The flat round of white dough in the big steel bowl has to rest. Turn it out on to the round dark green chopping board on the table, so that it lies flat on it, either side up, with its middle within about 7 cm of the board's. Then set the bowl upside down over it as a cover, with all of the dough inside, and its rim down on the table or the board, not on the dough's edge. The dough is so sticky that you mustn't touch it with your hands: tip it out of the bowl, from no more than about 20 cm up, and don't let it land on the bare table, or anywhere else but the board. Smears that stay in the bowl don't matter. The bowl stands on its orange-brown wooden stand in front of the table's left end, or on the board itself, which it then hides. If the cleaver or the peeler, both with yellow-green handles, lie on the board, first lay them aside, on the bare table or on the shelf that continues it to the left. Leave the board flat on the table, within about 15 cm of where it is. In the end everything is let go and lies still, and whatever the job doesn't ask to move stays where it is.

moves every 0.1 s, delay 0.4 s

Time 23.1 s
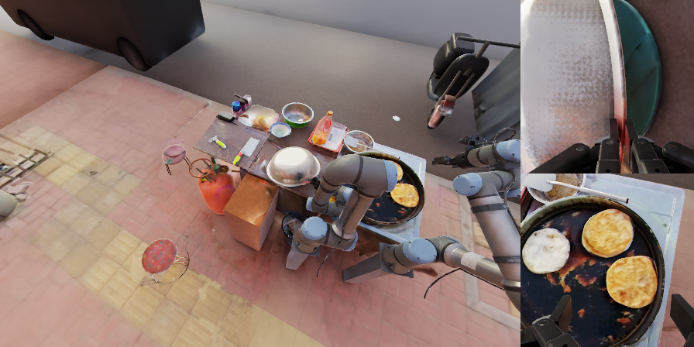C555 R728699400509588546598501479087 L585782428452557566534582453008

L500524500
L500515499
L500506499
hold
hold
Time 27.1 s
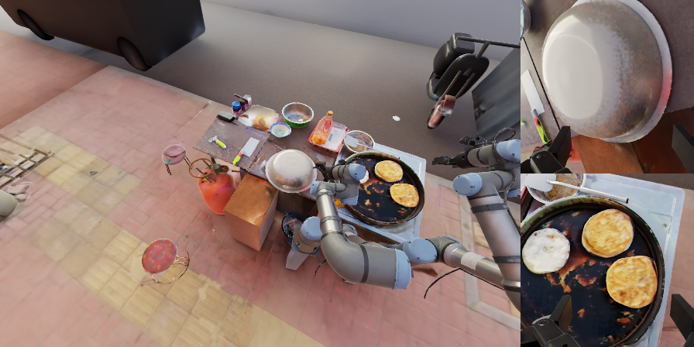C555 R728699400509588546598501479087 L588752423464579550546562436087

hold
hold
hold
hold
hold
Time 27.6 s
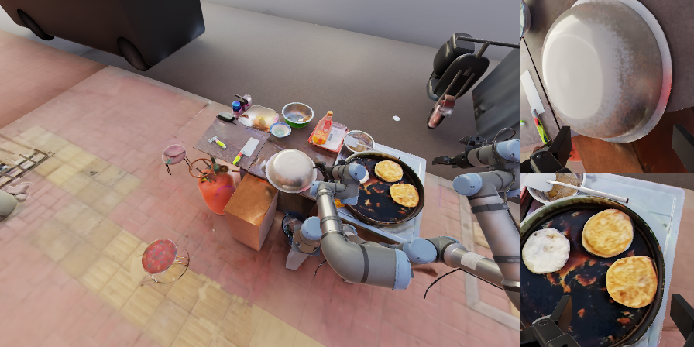C555 R728699400509588546598501479087 L588752423464579550546562436087

done
